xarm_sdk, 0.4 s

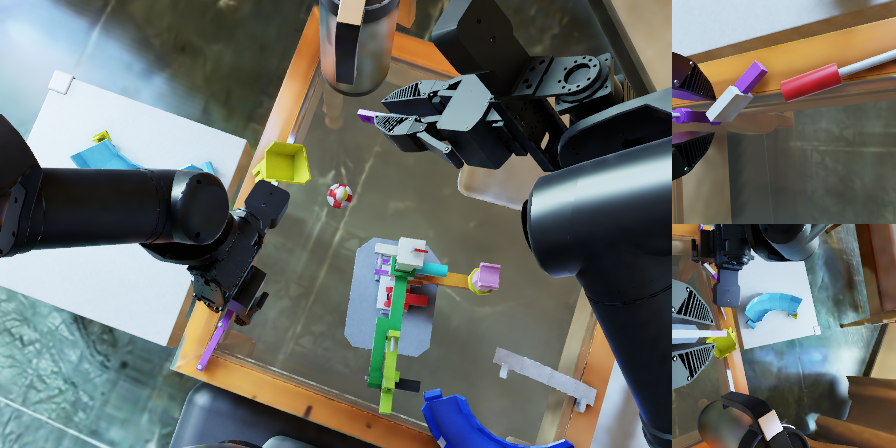R 423 37 380, 3 68 -74, 98 -18 -13, 15. L 199 185 26, -26 5 -97, -15 -99 -1, 26. Camera 172 16 1086, 18 6 -98, 31 -95 0
right.set_servo_cartesian([423.4, 37.4, 380.0, -170.2, -41.7, 73.1])
right.set_gripper_position(131)
left.set_servo_cartesian([199.2, 185.3, 25.8, -179.7, 15.1, -8.7])
left.set_gripper_position(238)

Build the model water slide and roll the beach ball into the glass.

right.set_servo_cartesian([423.2, 37.4, 379.9, -170.2, -41.7, 73.1])
right.set_gripper_position(0)
left.set_servo_cartesian([198.6, 185.0, 24.9, -179.6, 15.0, -8.6])
left.set_gripper_position(0)
